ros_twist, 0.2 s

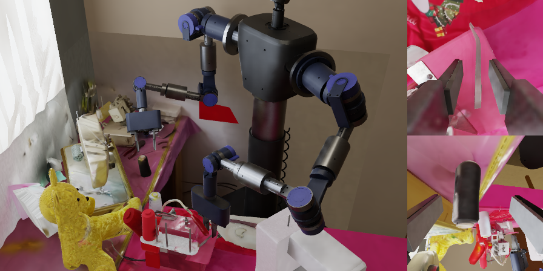R 370 -341 106, 27 60 -75, -86 50 9, 68. L 425 256 113, -1 1 -100, -23 97 1, 26. Camera 1116 1241 1359, -46 -69 -56, -83 56 0

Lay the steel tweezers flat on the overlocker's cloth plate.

right_twist: {linear: {x: 0.000, y: 0.000, z: 0.000}, angular: {x: 0.00, y: 0.00, z: 0.00}}
right_gripper: {position: 0.068}
left_twist: {linear: {x: -0.116, y: -0.082, z: 0.077}, angular: {x: 0.00, y: 0.00, z: 0.00}}
left_gripper: {position: 0.026}
